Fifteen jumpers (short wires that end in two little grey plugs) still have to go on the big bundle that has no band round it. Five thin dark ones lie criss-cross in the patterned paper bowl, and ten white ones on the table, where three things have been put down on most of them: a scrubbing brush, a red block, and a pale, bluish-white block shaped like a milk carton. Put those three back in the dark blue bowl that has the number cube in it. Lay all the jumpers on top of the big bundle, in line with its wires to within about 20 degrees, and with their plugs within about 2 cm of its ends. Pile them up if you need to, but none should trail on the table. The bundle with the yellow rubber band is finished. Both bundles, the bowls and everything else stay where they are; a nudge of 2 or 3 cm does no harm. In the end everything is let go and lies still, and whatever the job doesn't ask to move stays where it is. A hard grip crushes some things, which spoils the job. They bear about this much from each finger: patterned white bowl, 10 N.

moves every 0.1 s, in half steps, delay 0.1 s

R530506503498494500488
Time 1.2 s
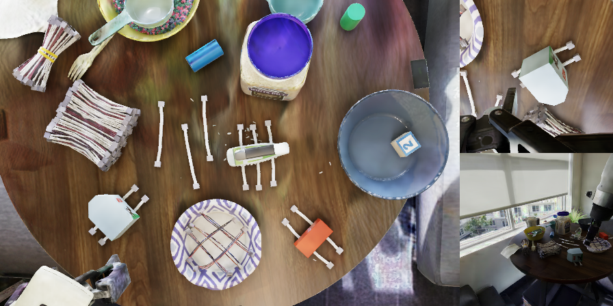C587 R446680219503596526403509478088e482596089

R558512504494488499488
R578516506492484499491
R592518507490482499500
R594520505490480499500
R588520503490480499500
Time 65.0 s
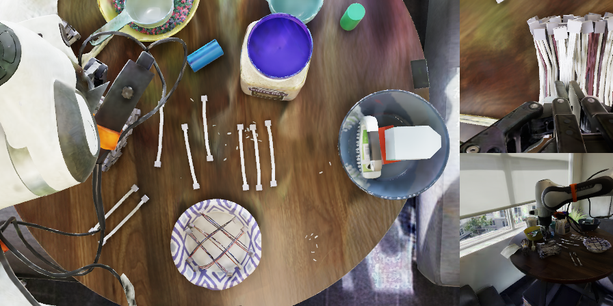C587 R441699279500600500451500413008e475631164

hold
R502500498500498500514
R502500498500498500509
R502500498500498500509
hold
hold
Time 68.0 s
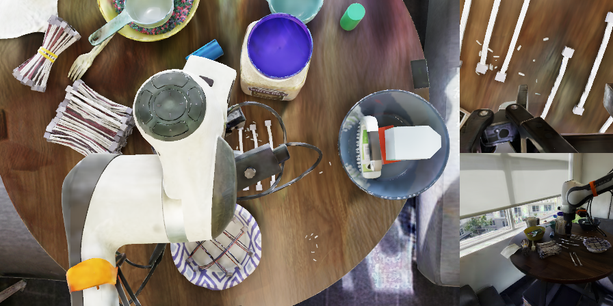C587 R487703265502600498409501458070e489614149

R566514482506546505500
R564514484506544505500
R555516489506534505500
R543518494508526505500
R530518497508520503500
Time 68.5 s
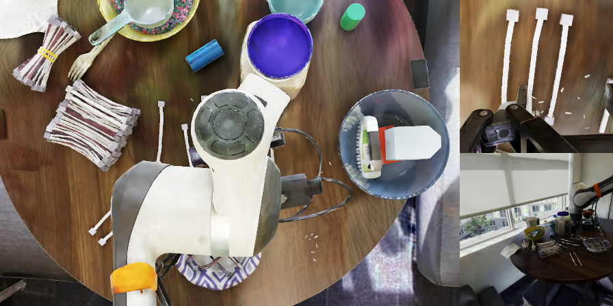C587 R500707261502600497403501477070e492612146

R520516500506516503500
R516512502506514503500
R514508505506512503500
R513506507508512503500
R513504507508512503500
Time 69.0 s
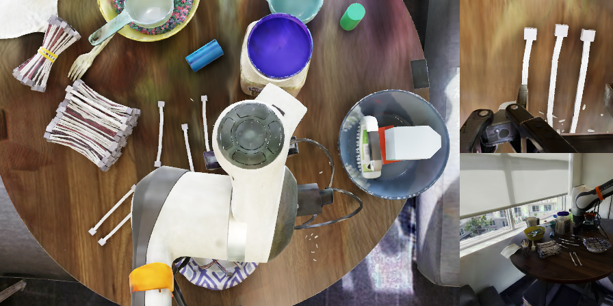C587 R505711259502600497402501483070e493612146

R514504505506512503500
R511502507506510505500
R507500509506510505500
R503496510506510503500
R499496512506508503500
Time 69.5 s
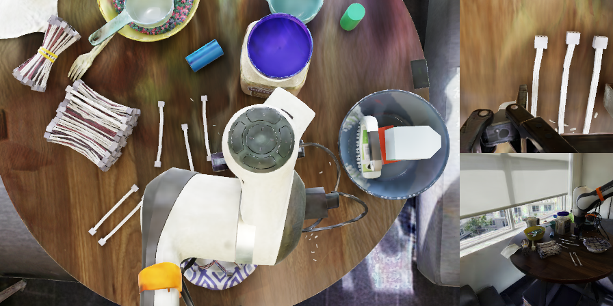C587 R507713258501600497401501484070e493611145

R499496514508508503500
R499496514508508503500
R499496510506506503500
R500496504
R498496502
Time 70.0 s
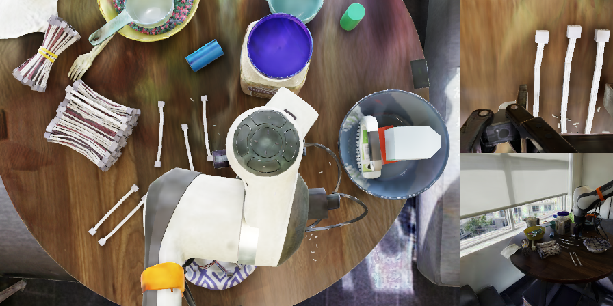C587 R508712260500600500401500487070e494611145

hold
hold
hold
hold
hold
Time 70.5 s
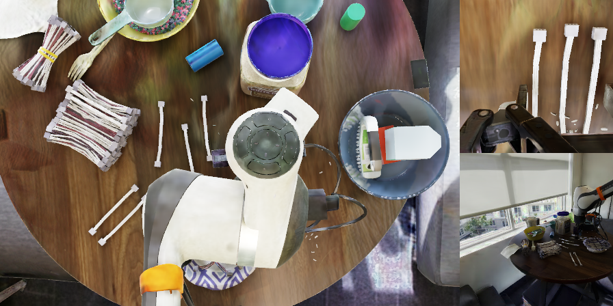C587 R507712260500600500401500488070e493611145

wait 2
R502504500500504500500
R502508502500508500500
R502512502500506500500
R500514502
R500516502
R500516504
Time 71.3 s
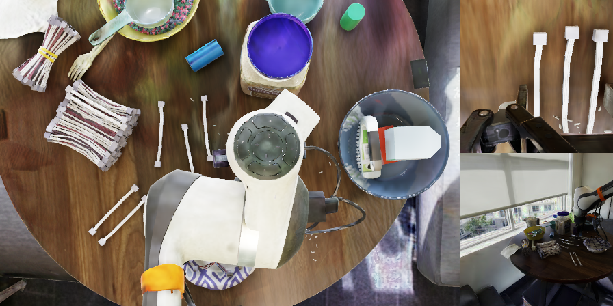C587 R507713259500600500400500490070e493611145

R500516504
R499516506
R499518506
R499518506
R499522506
R500500500
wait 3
R500498500
R500496500
R500494500500500500489
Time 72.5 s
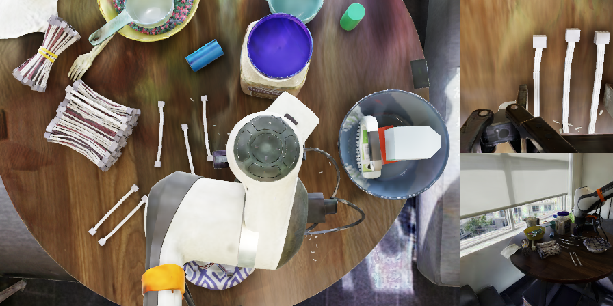C587 R507714259500600501400500490070e493611145

R500492500500500500489
R500492500500500500481
R500496498498500500489
R500498498498500500460
R502500498498500500460
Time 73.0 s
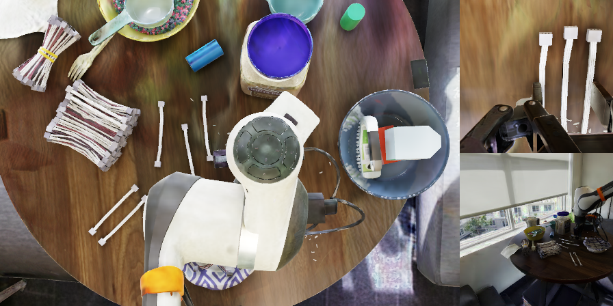C587 R507713259500600501400500491046e493611144

R502500498498500500460
R502502496498500500466
R502504496498500500476
R502504496498500500486
R502504496498500500487
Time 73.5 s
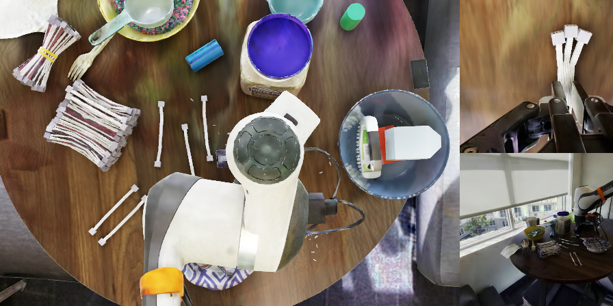C587 R507712259500600502400500491013e493610144

R502504496498500500487
R502504496
R502504496
R502504496
R502504496
R502470496
R502434496
R500400498
R499372506
R499394508
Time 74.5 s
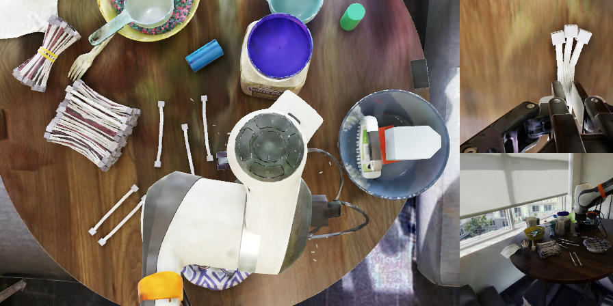C587 R508706258500600499400500491013e493610143

R499428508
R497464510
R497486510
R497490512
R497490514
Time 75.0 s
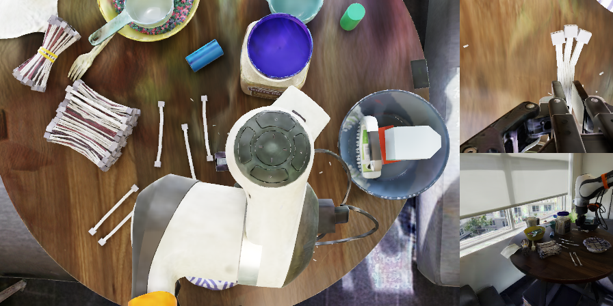C587 R508696257500600500400500491013e493608140

R499490514
R497492512
R497496510
R497500506
R498502504
hold
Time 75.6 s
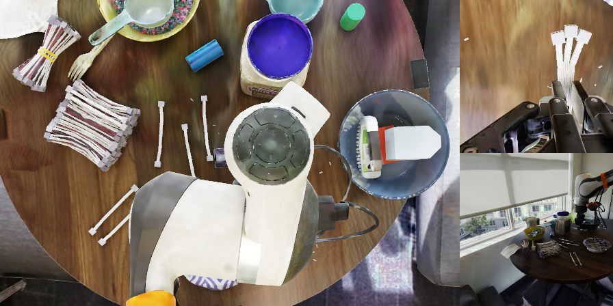C587 R507695259500600501400500491013e493608140

hold
hold
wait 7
R472498503500486500490
R443496508500474500490
R433494511500468500490
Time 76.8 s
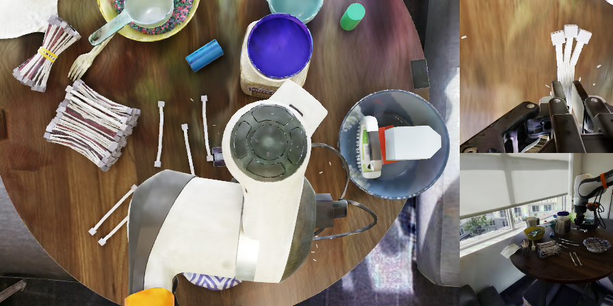C587 R506695259500600501401500489013e492608141

R422492514498462498490
R418494518498458498490
R428496519500462498490
R421498522500460500490
R419500524500458500490
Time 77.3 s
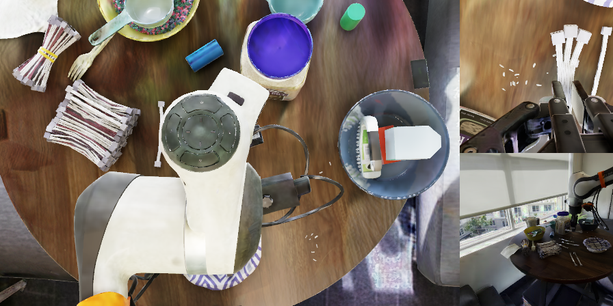C587 R491693261500600501405500469013e490609142

R430500521498460500490
R423500525498458500490
R419498526500456498490
R427498525500460498490
R421498524500460498490
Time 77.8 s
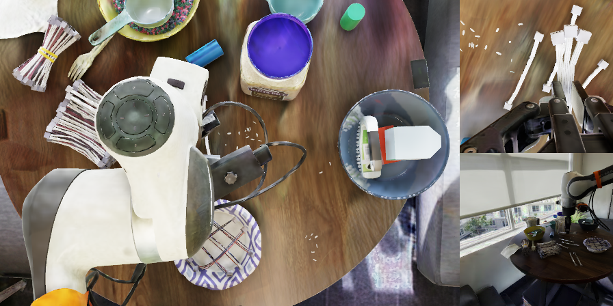C587 R476692264500600500415500448013e487611145

R415498526500456500490
R425500525500460500490
R419500526500458500490
R417500526498456500490
R423500525498460500490
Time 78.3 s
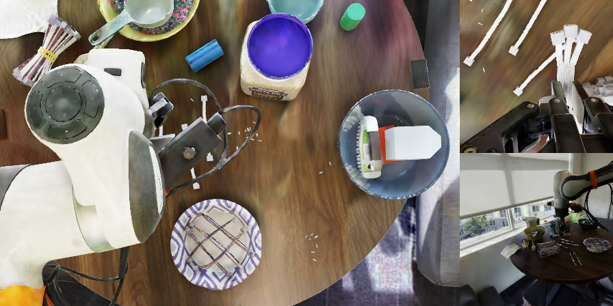C587 R462691267500600500429500430013e483614149

R417502528500460500490
R419502528500460500490
R423504529500460500490
R444504523500470500490
R456516522500480500490
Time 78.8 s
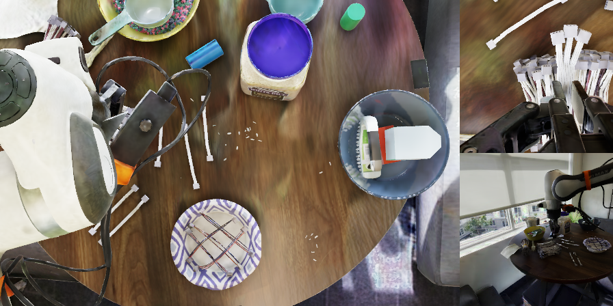C587 R448690269500600500446500416013e480618154

R466526519500486500490
R468530515500490500490
R469530513500490498490
R471526513502492498490
R473522513502492500490
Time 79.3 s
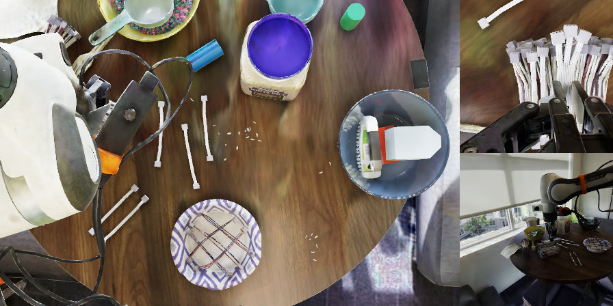C587 R443694271500600499450499413013e478622157

R473520513502494500490
R475518514504494500490
R473520513504494500490
R477516514504494500490
R479512514504496500490
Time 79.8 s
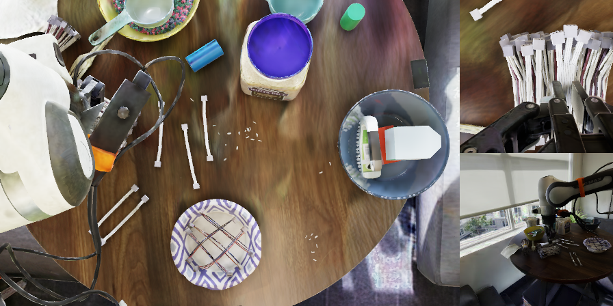C587 R441696271501600498451498413013e477623158

R482510516504496500490
R485508515504496500490
R487508513504496500490
R487508513
R487506511
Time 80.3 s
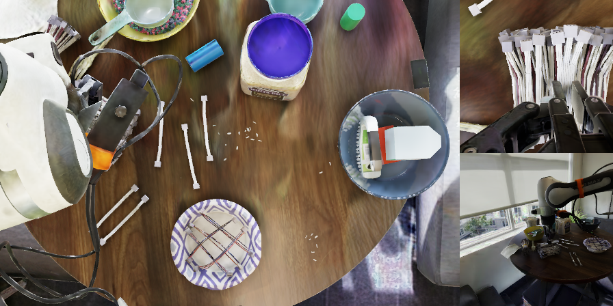C587 R440697271501600498452498413013e476624158

R491504509
R497502508
R504500504
R506500503
R506500501
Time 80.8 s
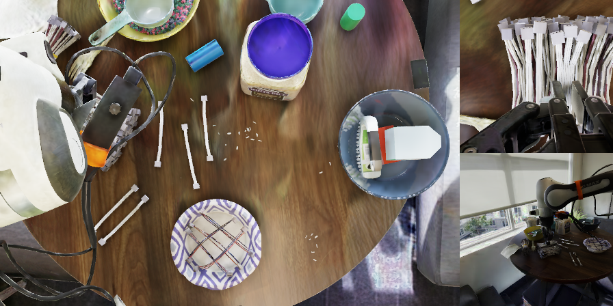C587 R438698273500600499453500412013e475625159

hold
hold
hold
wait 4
R500498498500500500514
R498498498500500500509
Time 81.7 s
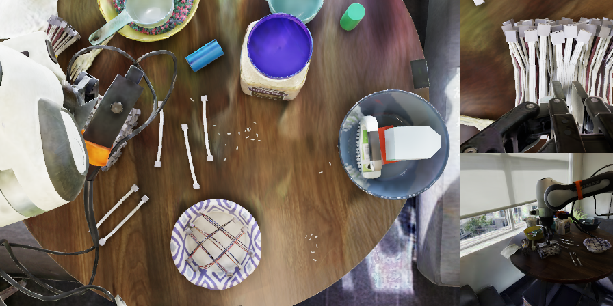C587 R439698273501600500453500412013e475625159

R498498498500500500509
hold
hold
hold
hold
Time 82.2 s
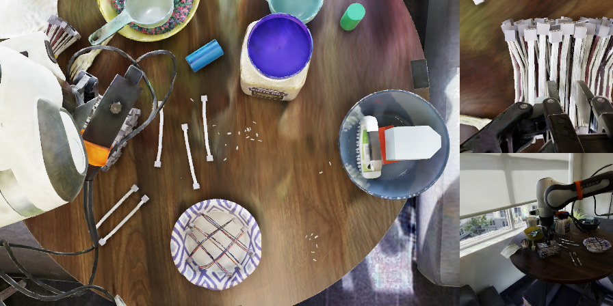C587 R438698273501600500453500412022e475624159

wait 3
R507482475500494500529
R513466451500488500529
R516470439500472500525
R519478432500460502516
R519492432498450502506
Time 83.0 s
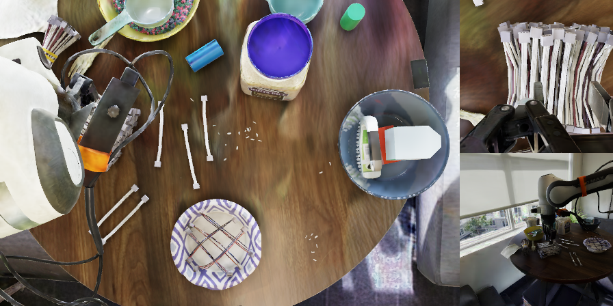C587 R439694270502600500460501408048e476621155

R517504433498446502500
R514510435498444502500
R510512435498444502500
R510510435500444502500
R510508437500444504500
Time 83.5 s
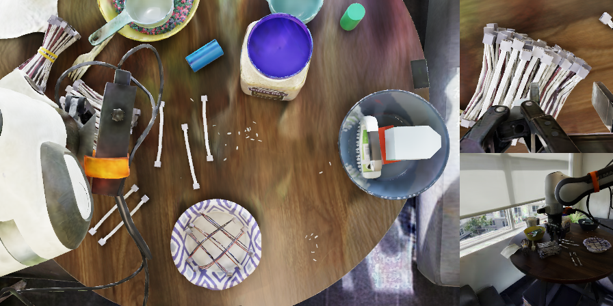C587 R442693261502600500493500400051e479613147

R510506437500444504500
R510504437500442502500
R510504439500442502500
R510504439500442502500
R508504438500442502500
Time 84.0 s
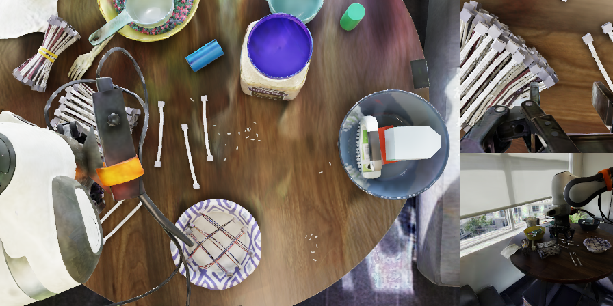C587 R445694252501600500528499404051e481607140

R510504441500444502500
R510506441502444502500
R508508442502444502500
R510522437502448502500
R511534433502454502500
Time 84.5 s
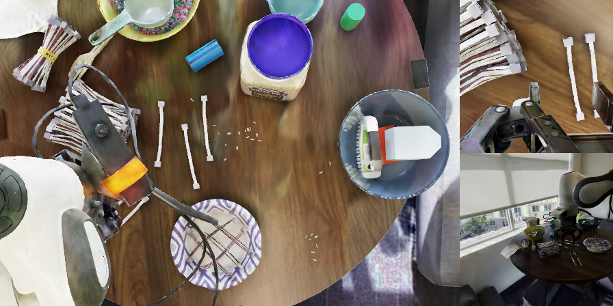C587 R447696244501600500559499419051e482603132

R507532444502468502500
R506538458500480502500
R501540472502490502500
R498540482502494502500
R495538485
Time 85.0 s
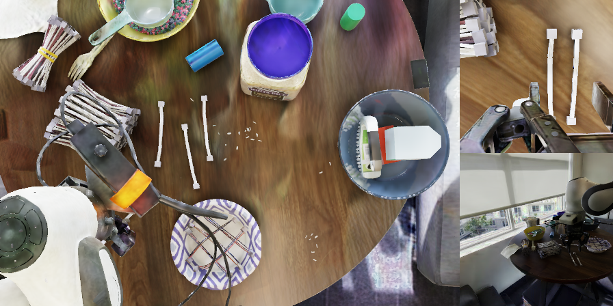C587 R449702237501600500571499429051e482601127

R495530489
R495524491
R494522495
R494522495
R494522497
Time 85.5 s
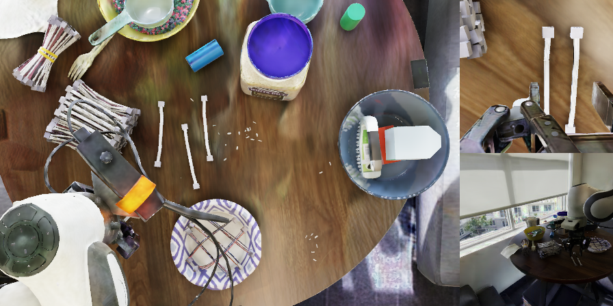C587 R449708235501600500571500430051e482601127

R496522498
R496516500
R494512501
R494506503
R494506503
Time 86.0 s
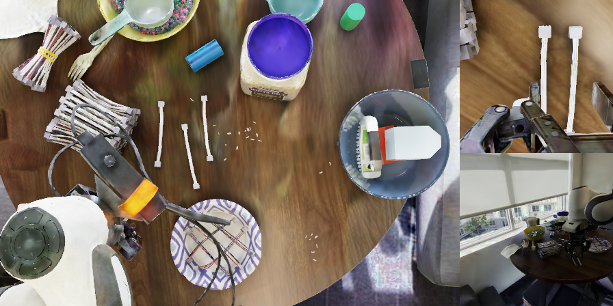C587 R449710234501600500571500430051e482601127

R494504503
R494504503
R494504503
R496504504
R498504502
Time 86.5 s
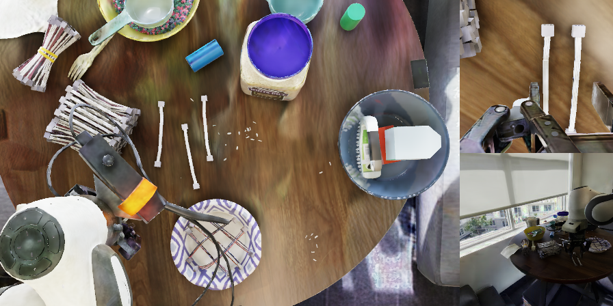C587 R448710234500600501572500430051e483601127

hold
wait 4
R500502502
R500506502
R500510502
R498512502
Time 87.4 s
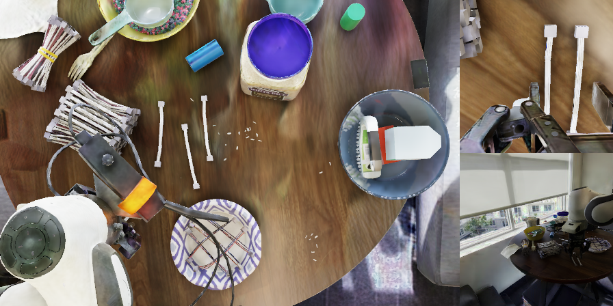C587 R448711234500600501572500431051e483601127

R498514500
R500514500
R500514498
R500514498
R500514498
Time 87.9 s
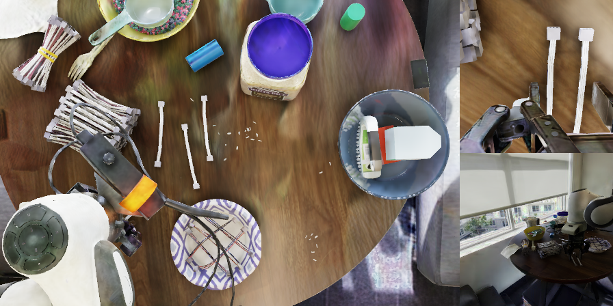C587 R448713235500600501573501431051e483602129

R500500500
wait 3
R500500500500500500460
R500500500500500500460
R500502500500500500460
R500504498500500500463
